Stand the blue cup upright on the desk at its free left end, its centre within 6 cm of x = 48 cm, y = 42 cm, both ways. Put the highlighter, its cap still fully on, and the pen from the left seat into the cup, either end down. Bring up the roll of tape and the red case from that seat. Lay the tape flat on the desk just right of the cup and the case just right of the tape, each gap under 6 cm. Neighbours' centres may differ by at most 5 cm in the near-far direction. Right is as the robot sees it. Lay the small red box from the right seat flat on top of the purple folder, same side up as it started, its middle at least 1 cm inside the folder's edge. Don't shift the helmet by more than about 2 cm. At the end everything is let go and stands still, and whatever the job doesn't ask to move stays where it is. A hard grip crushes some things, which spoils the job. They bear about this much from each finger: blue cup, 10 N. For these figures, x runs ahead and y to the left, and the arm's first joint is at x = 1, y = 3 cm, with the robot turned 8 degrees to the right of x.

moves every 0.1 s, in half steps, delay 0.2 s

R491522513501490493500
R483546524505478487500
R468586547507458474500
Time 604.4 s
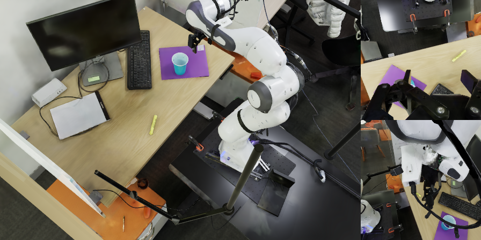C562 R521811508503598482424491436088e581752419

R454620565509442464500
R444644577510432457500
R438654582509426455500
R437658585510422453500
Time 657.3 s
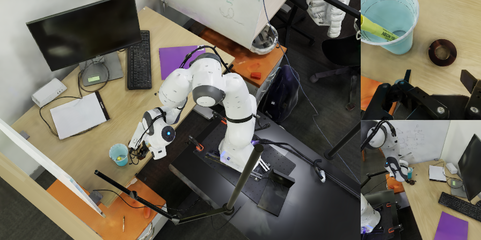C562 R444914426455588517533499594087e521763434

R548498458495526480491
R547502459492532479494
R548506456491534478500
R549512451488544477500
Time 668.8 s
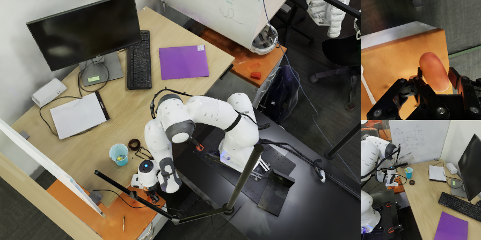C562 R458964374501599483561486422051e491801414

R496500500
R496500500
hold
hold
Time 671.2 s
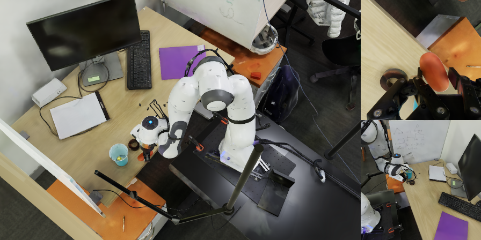C562 R451913421486599497508498400051e527759429

R476504650504544516490
R475520626505536515490
R478546587505522511490
R479570562505512506490
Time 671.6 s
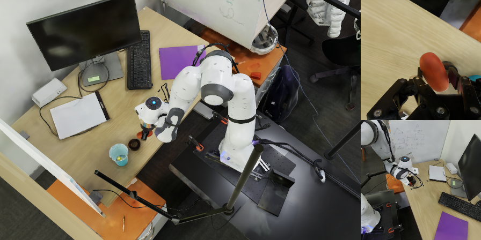C562 R449910447480598503481499402051e529759434

R480584537504506504490
R478590524504502504490
R478576515504500504490
R478560511503498505490
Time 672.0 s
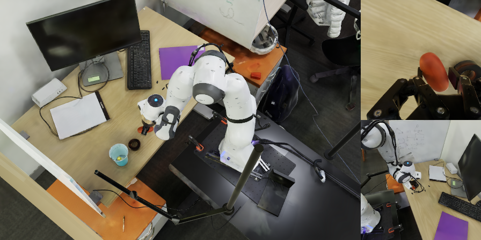C562 R449917455479598505473500404051e522763437

R478538509503498505490
R478522509503498505490
R479510508504498507490
R482506509504498507490
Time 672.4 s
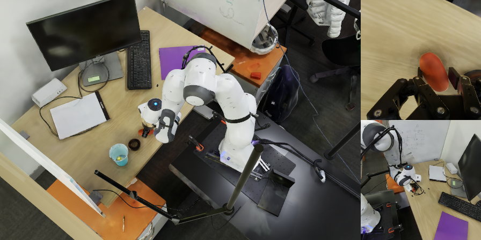C562 R449925456480598506473500404051e515768439

R484506508504498507490
R486506507503498505490
R489508505502498504523
R493506504501498502523
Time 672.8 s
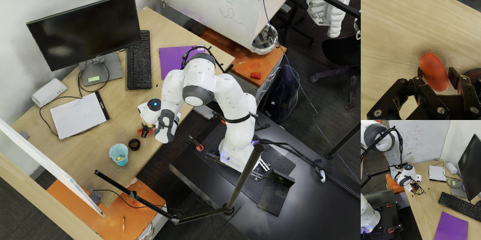C562 R448925456479597506473500404051e514769439

R496504504501498502523
R497502504501498502516
R501500502500498500508
hold
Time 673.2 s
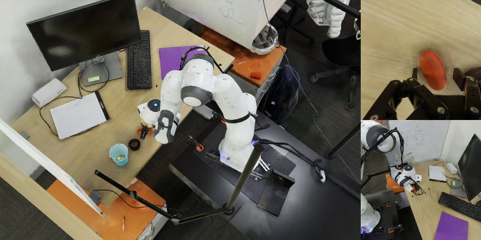C562 R447926457477597507473500404066e513770439

hold
hold
hold
hold
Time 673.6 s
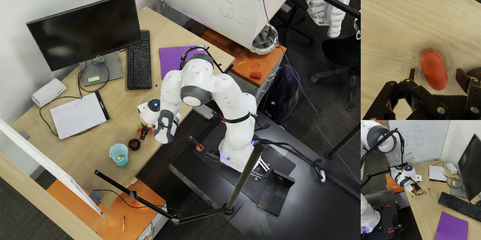C562 R447926457477597507473501404074e512770439

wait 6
R504474498
R505452497
R506430499
R512414501
R517418476498500496500
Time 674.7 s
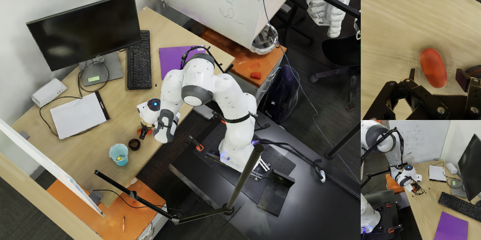C562 R446924457477597507473500404074e514769439

R520426450496500493500
R517440395490502485500
R513448351488506479500
R505448321487512478500
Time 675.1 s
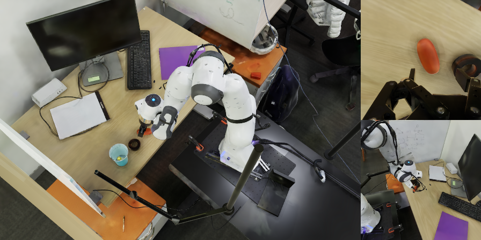C562 R446914454479598505475499403074e523762436

R495444310488518477500
R487438315491526478500
R479436323494532479500
R473432328497536479500
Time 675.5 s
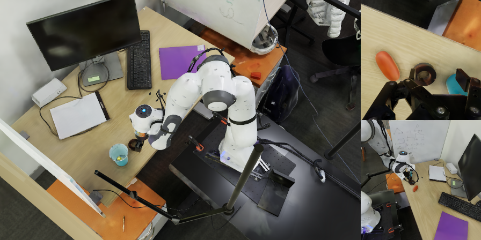C562 R446907427490599498472495404074e530758427

R469430330499540480500
R470432332501542484500
R473436333504544485500
R479452345504540485500
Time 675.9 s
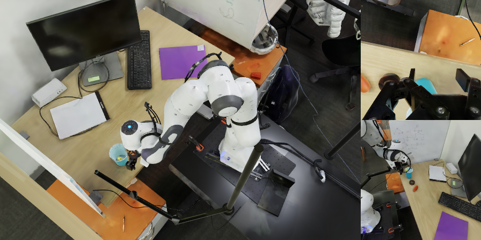C562 R443896398500600494457495410074e533757421

R483468357506538486500
R487490361508536485500
R492504361510534484500
R494528362513532485500
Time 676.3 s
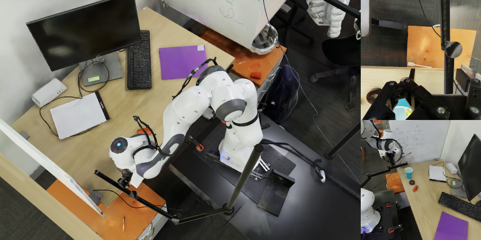C562 R442886374506600494443498418074e533758415

R494546362513528487500
R488572377515524490500
R481594389519520493500
R468620413521514497500
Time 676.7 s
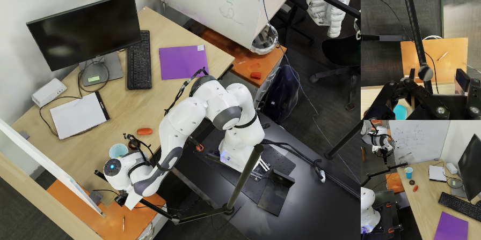C562 R444886352512599495433504425074e527763408

R458638429524510499500
R448658450526506503495
R442668464528502506500
R437678480528500511500
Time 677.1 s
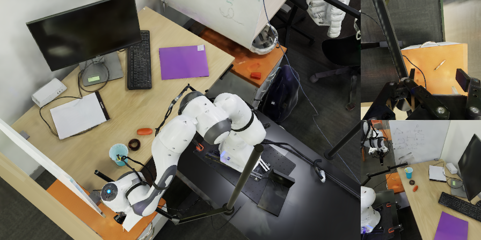C562 R444900338515599500431510429073e518773398

R433682491529498514500
R429686501529496517500
R428690507529494522500
R427684510526496525500
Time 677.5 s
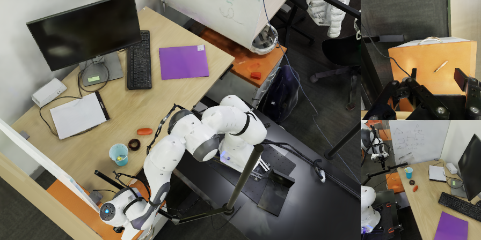C562 R439922334515598510432518429069e509790388

R426680512524496526500
R428666511520502528500
R426654512519506529500
R428636509513510531500
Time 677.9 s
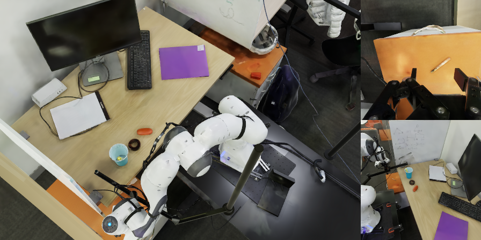C562 R434944336509598519433520428069e504807380

R429624506511512532500
R441602502508512530500
R449584501509510527500
R462558499506506521500
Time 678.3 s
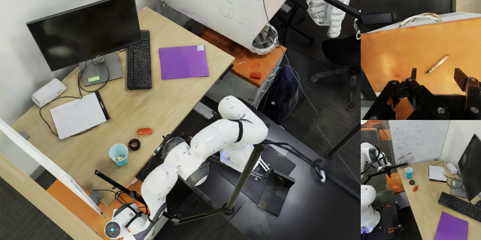C562 R427963338502597524428518433069e502825377

R470538497507502519500
R477524498505500515500
R482516500507500514500
R486514503506500513500
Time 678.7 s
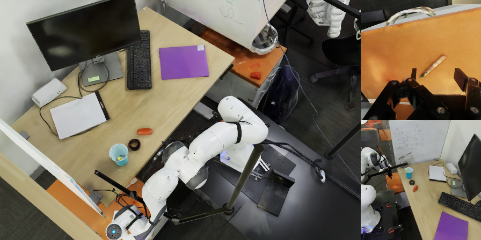C562 R423971338497597525424514436069e502835376

R488516504506500513500
R492516502505498511500
R495514503504498507500
R496508502
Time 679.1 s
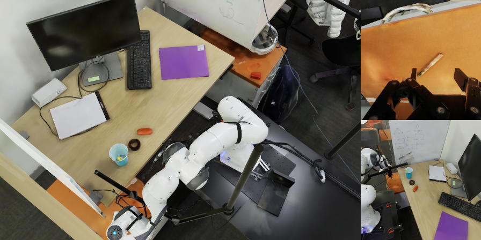C562 R421972338494596526424512436069e503837376

hold
R496496502
R498494501
R500496500
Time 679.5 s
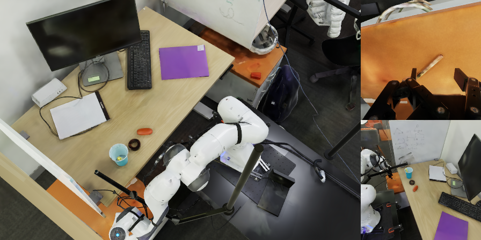C562 R420974338491596527424511436069e504839375

R503498501
R503498501
R504498503
R504498503
R504498500
R504498500
R504498500
R506498499
R506498499
R504498500
R504498500
R503498501
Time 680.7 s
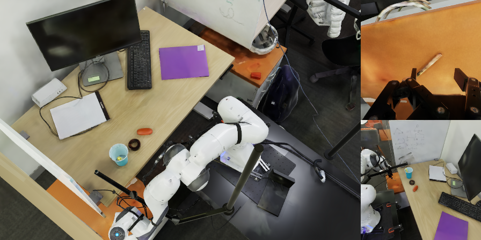C562 R420974338490596527424511436069e504839375

R503498501
R501502502500502500500
R502510504501504502500
R501516502500506504500
R501520502501508506500
R498520501501508506500
R496524497501508506472
R494528496500508509472
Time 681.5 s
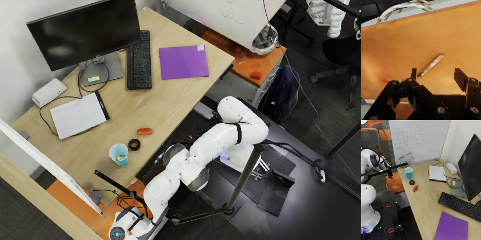C562 R421974339491596527423511437069e503839375

R493532495501508511475
R490530494501506511485
R488530493503506510494
R485530492504506512500
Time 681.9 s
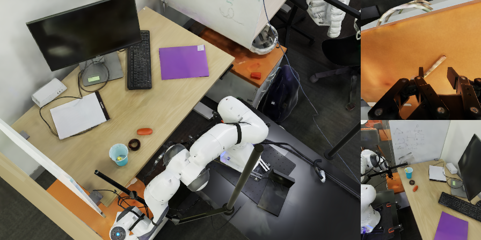C562 R422976340492596528421510440044e504840375

R483526493504506512500
R486522494503506510500
R486522494503504510500
R486520494502504508500
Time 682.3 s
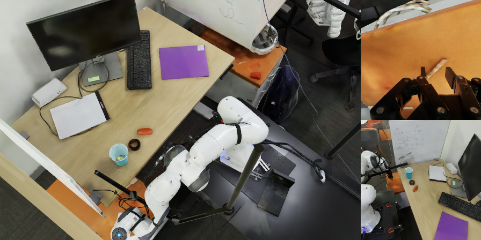C562 R422978340491596528419509442041e504842375

R486522494504502507500
R488524493504502507500
R488526495504502507500
R488526495503502505500
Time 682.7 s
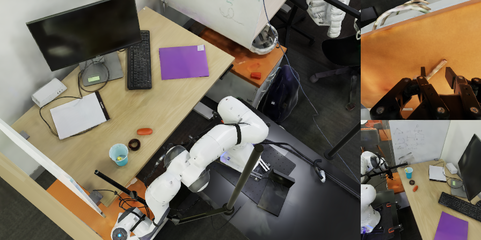C562 R421979339490595528419509443041e504843375

R489526496503502505500
R489524496503502505500
R489524496503502505500
R491524495503502505500
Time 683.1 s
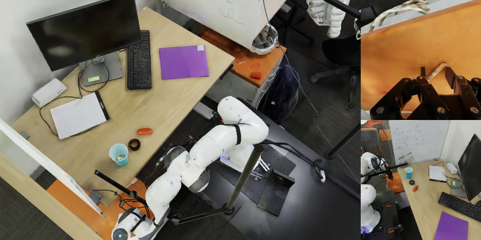C562 R421981339489595528419508442041e504846376

R491524495503504505500
R492528497503504505500
R500500500500500500500
hold
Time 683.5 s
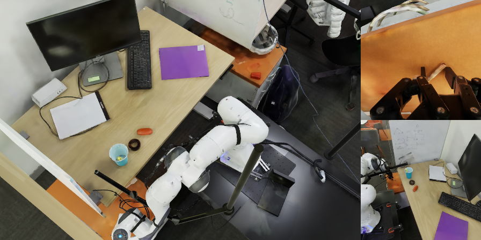C562 R421982339489595528419508442041e505847376

hold
hold
R500498500
hold
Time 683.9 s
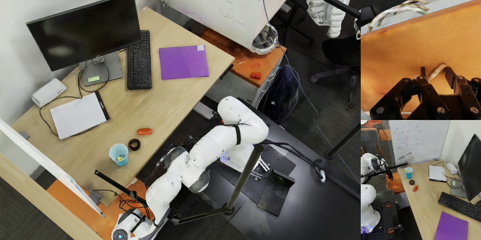C562 R421982339489595529419508442041e505847376

R499498498500500500460
R499498498500500500460
R499498498500500500463
R499500498501500502472
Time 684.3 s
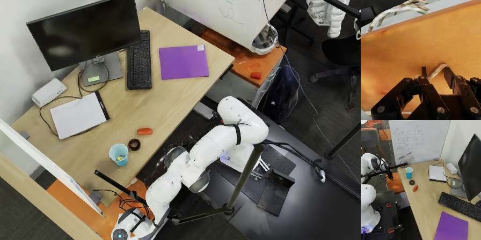C562 R421982339490595528419508443037e505847376

R501500497501500502481
R501502497500500500491
R502502499500500500493
R498502501500500500493
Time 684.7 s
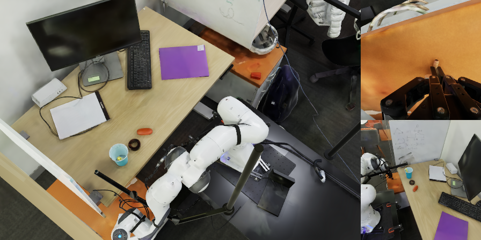C562 R421981339489595528419508442007e505847376

R498502501500500500493
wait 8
R507480501504490494493
R515460504507480488493
R526428503511470481493
R538400504513466476493
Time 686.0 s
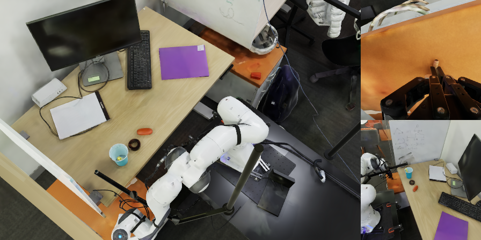C562 R421981339489595528420509440007e505846375

R546370502510470475493
R550350502505474475493
R549334505500480478493
R550324506497484479493
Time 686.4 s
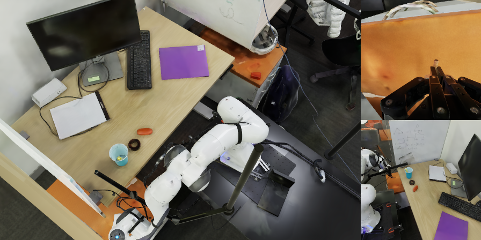C562 R422970337493595529431517430007e505836374

R548312507491492482493
R546302508486498485493
R546304513482502487493
R547308515479506488493
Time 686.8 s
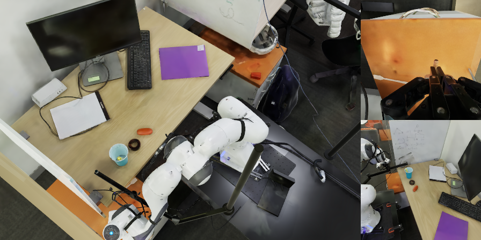C562 R424947335497597526437518424007e505815376

R548318525477508489493
R547326532478510491493
R549328549475512490493
R549326563473514491493
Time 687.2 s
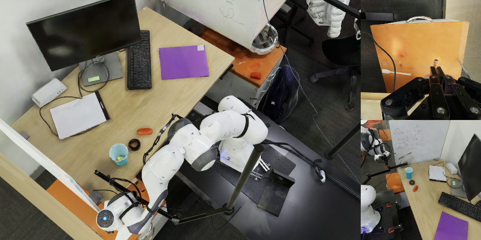C562 R424920335500599514435511424007e509793384

R548338583471518487493
R547350599471520486493
R548376615470526479493
R546398625470530475493
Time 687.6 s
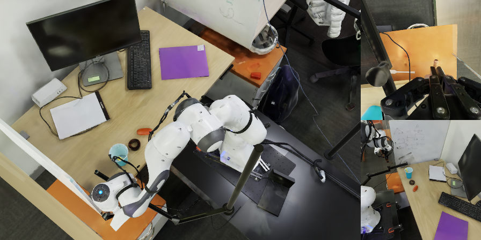C562 R426897343504600500429503429007e515776396

R541424629469532469493
R535440630466534468493
R523454627464534469493
R511462626462534472493
